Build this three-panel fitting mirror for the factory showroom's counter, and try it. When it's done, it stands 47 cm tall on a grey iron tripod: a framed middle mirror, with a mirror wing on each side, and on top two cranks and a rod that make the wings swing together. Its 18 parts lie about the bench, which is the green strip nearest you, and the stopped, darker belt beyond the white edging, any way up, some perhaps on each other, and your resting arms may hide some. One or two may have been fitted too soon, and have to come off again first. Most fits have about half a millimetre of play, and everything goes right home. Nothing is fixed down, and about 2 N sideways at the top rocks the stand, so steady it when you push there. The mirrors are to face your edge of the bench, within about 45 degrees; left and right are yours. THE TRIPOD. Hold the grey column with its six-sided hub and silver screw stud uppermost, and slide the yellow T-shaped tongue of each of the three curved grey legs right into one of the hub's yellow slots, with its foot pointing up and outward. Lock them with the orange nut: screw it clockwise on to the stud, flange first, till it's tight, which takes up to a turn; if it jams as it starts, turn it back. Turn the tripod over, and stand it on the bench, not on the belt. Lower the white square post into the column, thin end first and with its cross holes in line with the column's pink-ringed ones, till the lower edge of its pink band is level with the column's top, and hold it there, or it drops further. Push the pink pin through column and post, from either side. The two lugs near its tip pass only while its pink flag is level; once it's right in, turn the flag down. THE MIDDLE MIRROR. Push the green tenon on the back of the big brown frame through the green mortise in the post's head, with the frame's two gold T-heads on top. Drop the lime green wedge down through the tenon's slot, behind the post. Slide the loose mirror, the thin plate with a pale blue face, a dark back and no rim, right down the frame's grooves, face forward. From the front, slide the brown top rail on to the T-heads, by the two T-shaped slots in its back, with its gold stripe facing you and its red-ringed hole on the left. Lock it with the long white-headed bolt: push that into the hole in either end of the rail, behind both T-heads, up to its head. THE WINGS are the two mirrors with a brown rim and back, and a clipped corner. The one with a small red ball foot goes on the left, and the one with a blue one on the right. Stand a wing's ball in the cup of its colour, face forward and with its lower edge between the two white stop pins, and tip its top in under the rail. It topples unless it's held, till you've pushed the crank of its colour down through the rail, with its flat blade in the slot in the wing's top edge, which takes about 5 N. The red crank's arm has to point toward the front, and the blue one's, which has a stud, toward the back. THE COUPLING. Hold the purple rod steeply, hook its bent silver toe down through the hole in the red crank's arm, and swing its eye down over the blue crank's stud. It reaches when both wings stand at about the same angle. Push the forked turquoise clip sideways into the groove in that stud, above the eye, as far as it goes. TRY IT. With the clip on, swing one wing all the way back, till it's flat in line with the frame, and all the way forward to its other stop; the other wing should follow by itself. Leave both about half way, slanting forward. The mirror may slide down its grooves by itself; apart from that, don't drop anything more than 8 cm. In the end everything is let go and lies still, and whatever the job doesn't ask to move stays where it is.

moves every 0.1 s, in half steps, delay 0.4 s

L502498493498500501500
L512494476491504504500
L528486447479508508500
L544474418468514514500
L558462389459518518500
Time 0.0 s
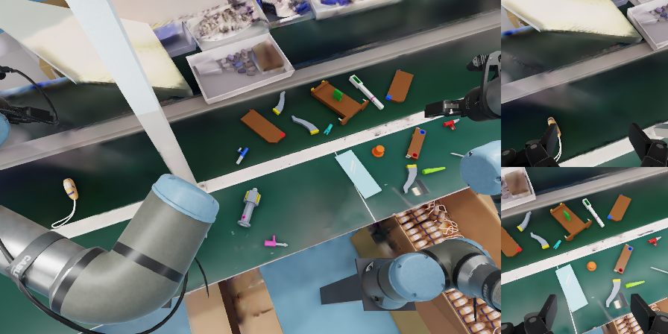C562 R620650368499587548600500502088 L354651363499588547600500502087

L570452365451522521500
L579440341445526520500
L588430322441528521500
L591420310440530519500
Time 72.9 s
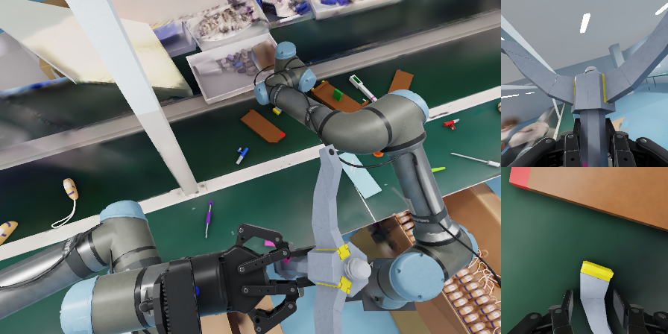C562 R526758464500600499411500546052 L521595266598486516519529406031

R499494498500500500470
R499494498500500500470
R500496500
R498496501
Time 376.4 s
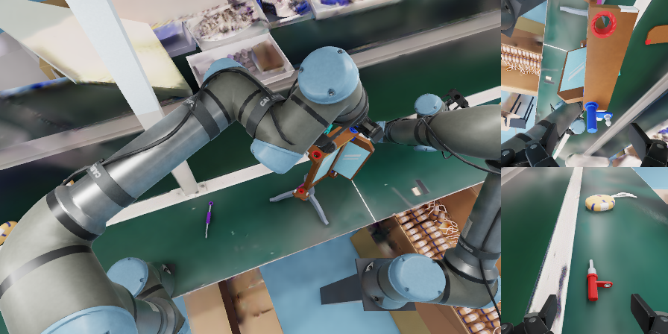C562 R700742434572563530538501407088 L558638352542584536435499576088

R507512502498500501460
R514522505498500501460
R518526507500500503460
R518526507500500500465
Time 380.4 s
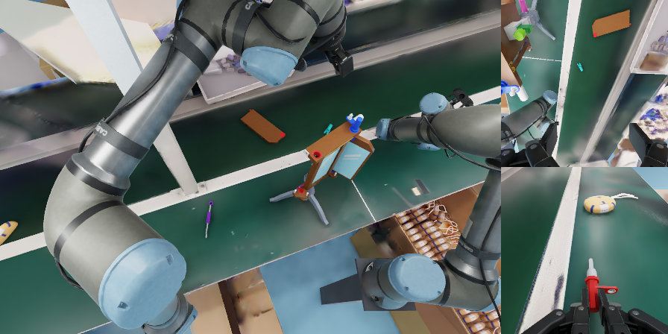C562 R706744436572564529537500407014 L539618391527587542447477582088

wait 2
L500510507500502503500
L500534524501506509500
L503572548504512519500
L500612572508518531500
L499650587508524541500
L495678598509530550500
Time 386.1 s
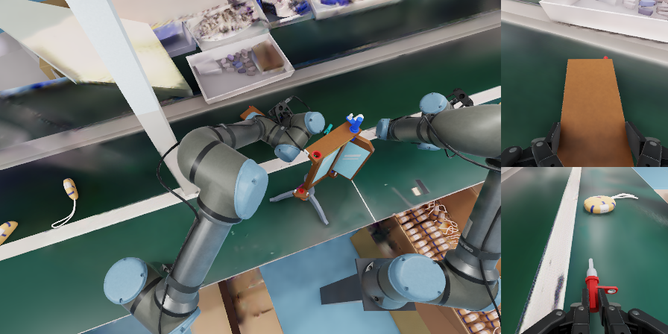C562 R706744436572564529537500407014 L508751433449571549569500572080

hold
hold
hold
hold
L502492496500500497490
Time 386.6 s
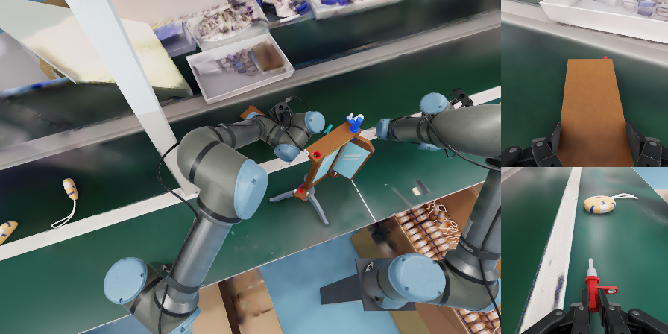C562 R706744436572564529537500407014 L508751433449570549569500572080

L508474484500498490490
L516450464500496480490
L521426440500492470490
L526404417502490462490
L528388393502488452490
L530376372501488447490
L529372350499488441490
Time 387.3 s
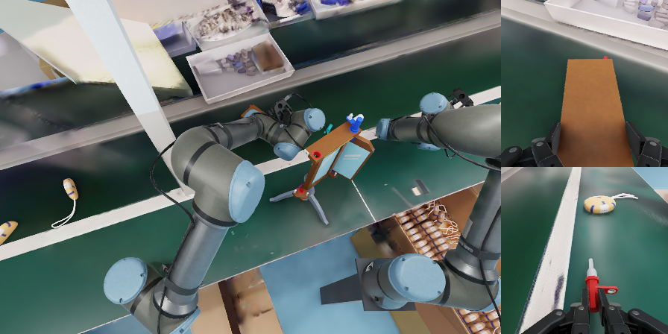C562 R706744436572564529537500407014 L510743428455575549567492574080

L526372332495486439490
L522380316493486436490
L516388305490488438490
L511402301489490441490
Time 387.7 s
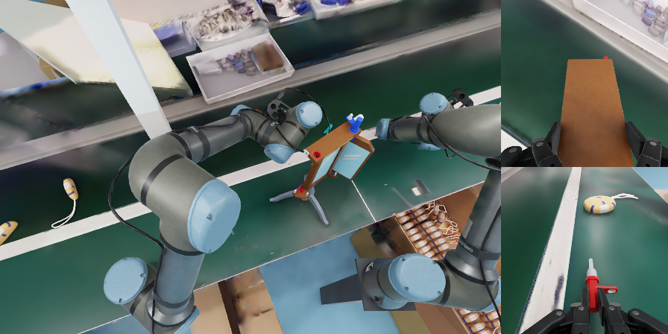C562 R706744436572564529537500407014 L516721407477585547555472578080

L505416303486492443490
L501432311484492447490
L498446324483494453490
L497460344483496460490
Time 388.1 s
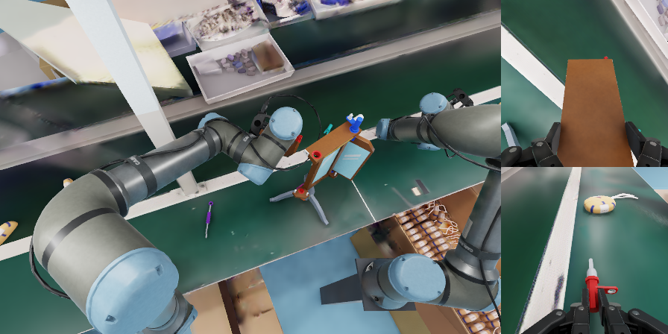C562 R706744436572564529537500407014 L519700373509591542535458584080

L495474370486498468490
L495484402490500475490
L496492441492500486490
L498498474495500494490
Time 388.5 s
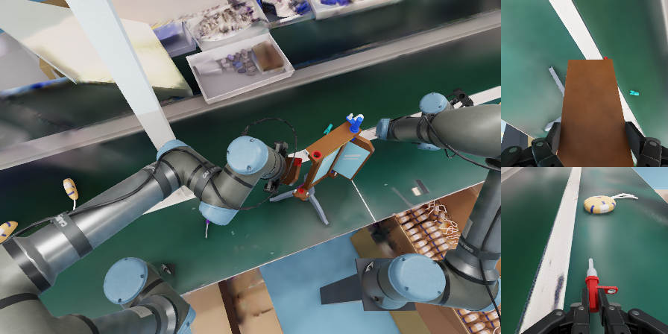C562 R706744436572564529537500407014 L519689341535587534518458589080

L500504493
L499504498
L499504498
L499504498
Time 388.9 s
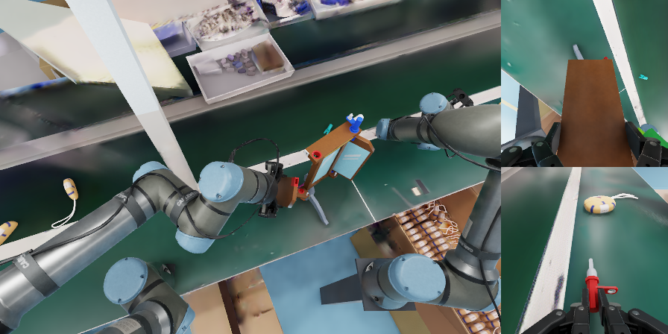C562 R706744436572564529537500407014 L518686328545584530513461591080

L500506497
L502504499
hold
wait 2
L511490495502498496490
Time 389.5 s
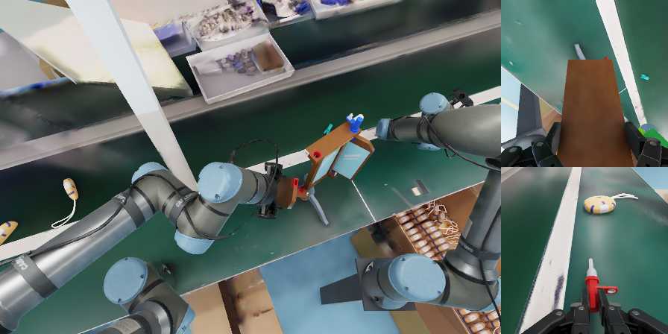C562 R706744436572564529537500407014 L518687327545585529513461591080

L537468476503496483490
L567440449503494470490
L583420427501494460490
L577420422498496460490
L554438441498498470490
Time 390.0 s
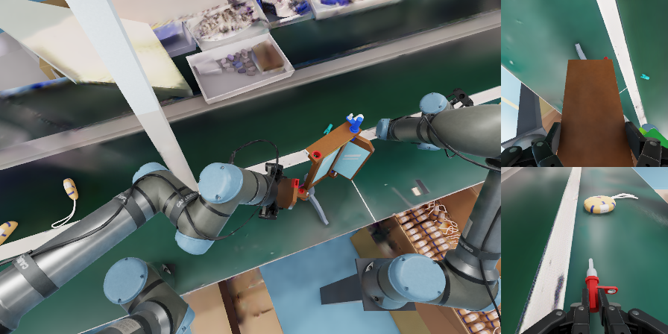C562 R706744436572564529537500407014 L520685326547583531511460591080

L524470468498500484490
L506492491
L500500500
hold
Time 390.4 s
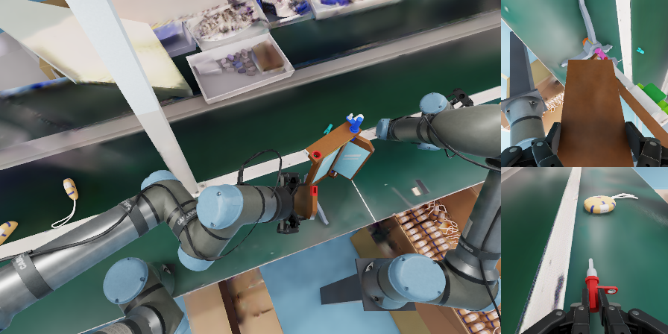C562 R706744436572564529537500407014 L534672314564570532499459591080

hold
hold
hold
L508502514492490499490
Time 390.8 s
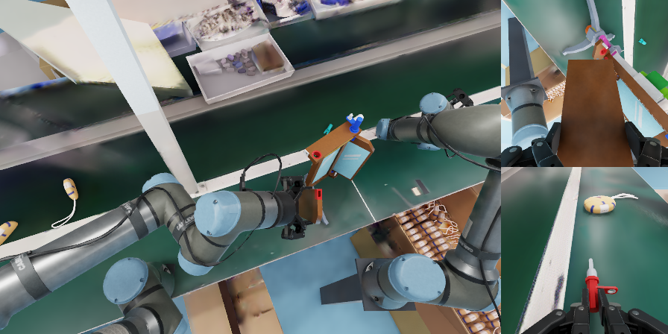C562 R706744436572564529537500407014 L535671313565569532498460591080

L523506548474472492490
L535508578457456485490
L532508578461460484490
L519502543479478491490
L507500512493494498490
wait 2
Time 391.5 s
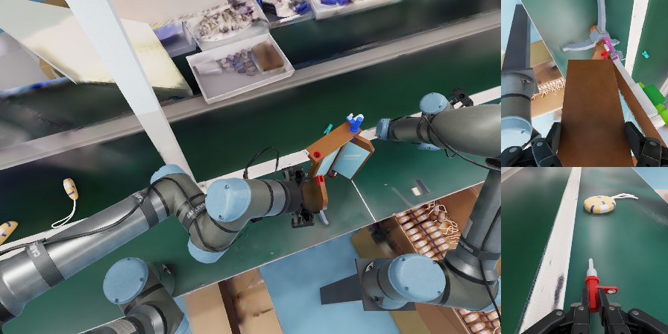C562 R706744436572564529537500407014 L539672323564571531476480595080

L501496502
L501496502
hold
hold
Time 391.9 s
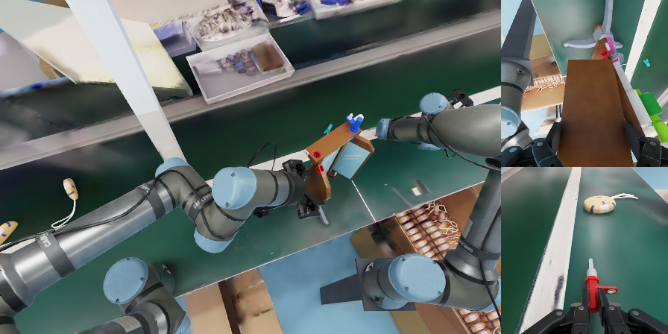C562 R706744436572564529537500407014 L540673325563571530474483595080

hold
R498498501
R491496504498498501490
R480494510494496502490
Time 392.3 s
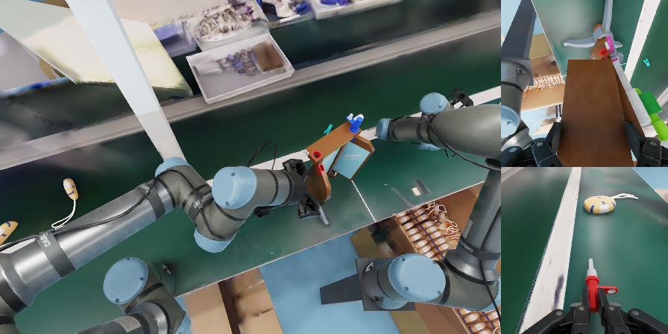C562 R706744436572564529537500407014 L540672325564571530474483595080

R464490519492492503490
R452486523488490504490
R440482526486488505490
R430478526483488507490
R420476526480486507490
R410470523479484508490
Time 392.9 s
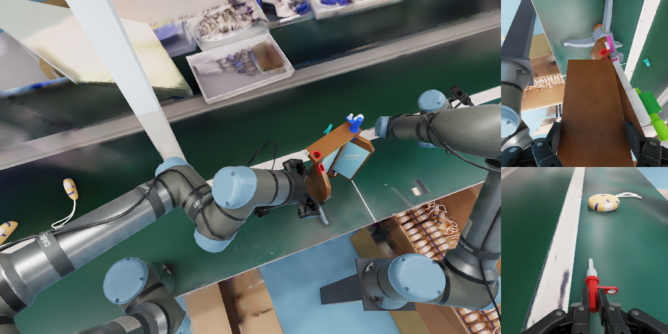C562 R701742439570566528541496409014 L540672325564571530474483595080

R403466519478482506490
R395460512476480508490
R388458505473480507490
R383452496470480507490
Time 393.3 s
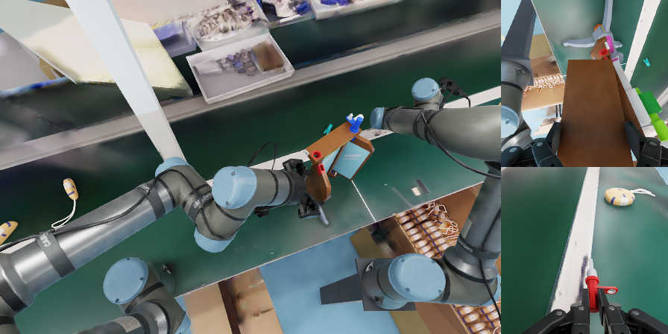C562 R688738443564572525548487413014 L540672325564571530474483595080

R381446486469480508490
R378440472468480506490
R379434462468480506490
R381430448466480505490
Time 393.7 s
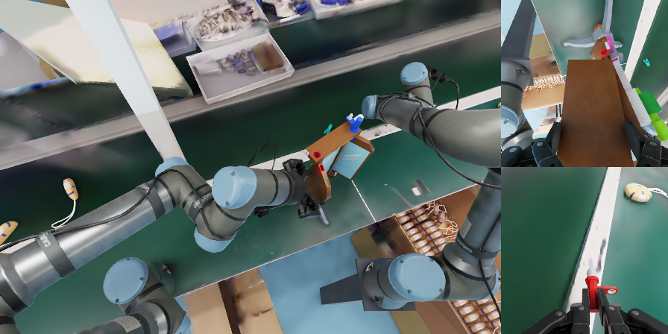C562 R668731444558579520559476423014 L540672325564571530474483595080

R385424438466480505490
R391420426465480503490
R397416417465480503490
R406414408464480502490
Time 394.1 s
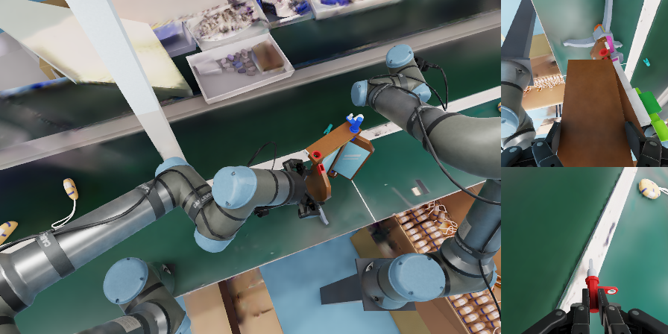C562 R647720437553584510569464437014 L540672325564571530474483595080

R413410398466482500490
R424408392467482499490
R435404387467484499490
R445404387469484498490
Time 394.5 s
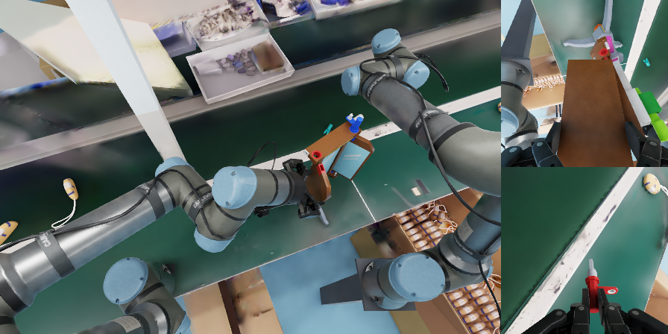C562 R628705423551586497576453456014 L540672325564571530474483595080

R454406385469486495490
R464408385472486496490
R473410388472488496490
R481414393474488494490
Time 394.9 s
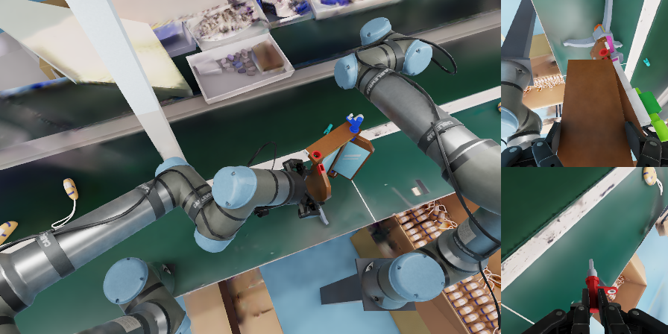C562 R616688403553583484579445475014 L540672325564571530474483595080

R489420399475490493490
R493426409478490494490
R499432417482492496490
R500440428485492496490
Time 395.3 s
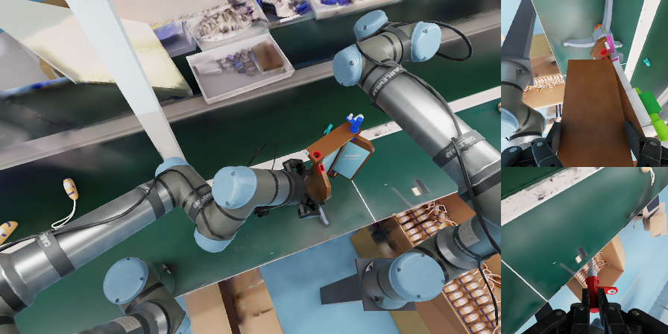C562 R611672382557578474579439492014 L540672325564571530474483595080

R502450439488494497490
R502460452489496495490
R504470465490498497490
R502482479
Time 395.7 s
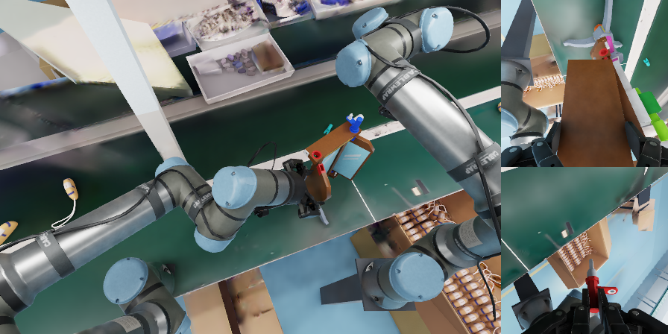C562 R610660367562572468577436504014 L540672325564571530474483595080

R501492492
hold
hold
hold
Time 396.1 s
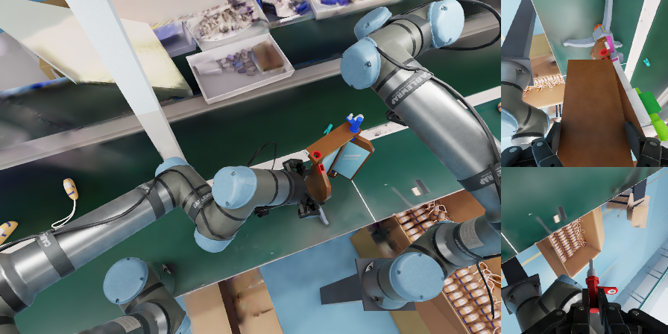C562 R611654360564569465575435509014 L540672325564571530474483595080

hold
R489496495500500503490
R461486481495502514490
R423470462490506527490
R390452444485508541490
R366436432482510550490
R354422426478508555490
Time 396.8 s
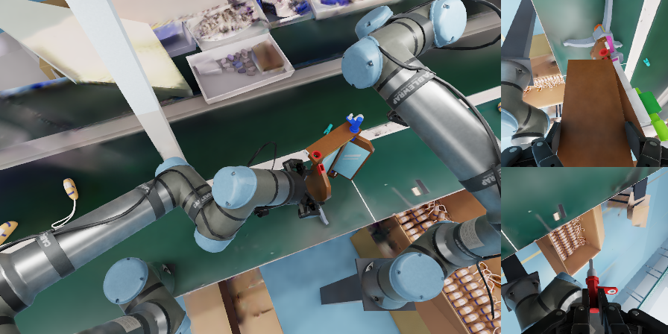C562 R609653358562570465577437509014 L540672325564571530474483595080

R356414424478508555490
R369416429480504551490
R398428441486504542490
R435450461491502529490
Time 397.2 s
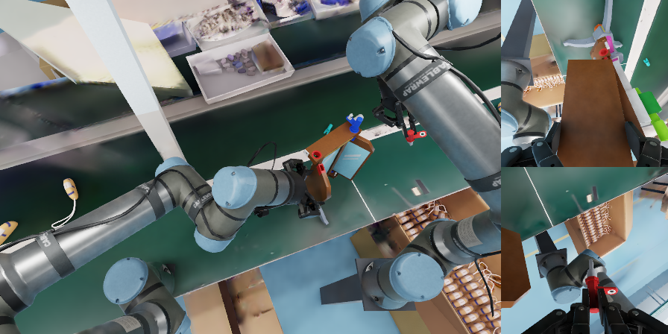C562 R587642347538580454592462510014 L540672325564571530474483595080

R470476482497500512490
R492492496
hold
hold
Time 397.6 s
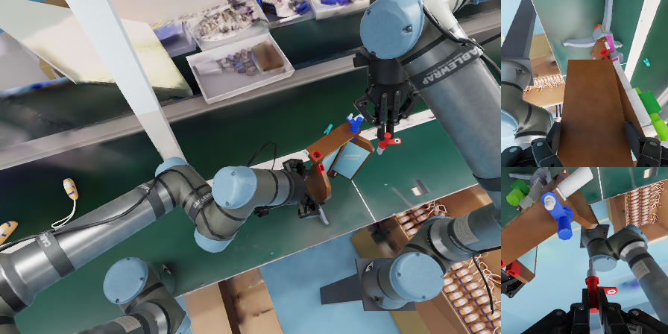C562 R567629336514582445599490510014 L540672325564571530474483595080

hold
hold
R438506510500502507490
R325514521499504518490
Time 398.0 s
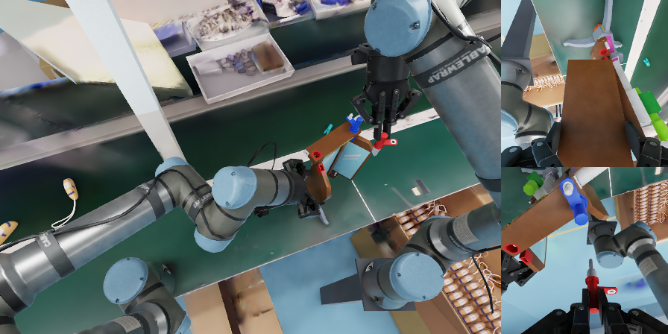C562 R566628335513582445599491510014 L540672325564571530474483595080

R274516519498504524490
R347510508498502514490
R451502501
hold
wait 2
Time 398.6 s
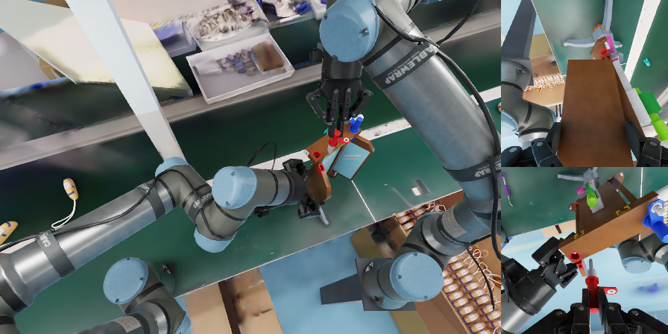C562 R537630338503583444600502509014 L540672325564571530474483595080

hold
L497498500
L496498498
L496506498
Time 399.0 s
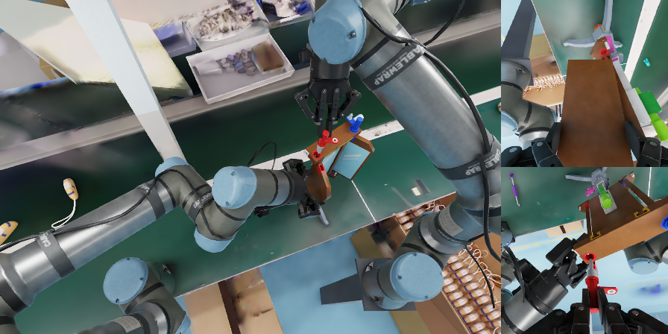C562 R537630338503583444600502508014 L540672325564571530474483595080

L498514497
L499520498
L499520498
L500520500
L500516500
L500508503496500501490
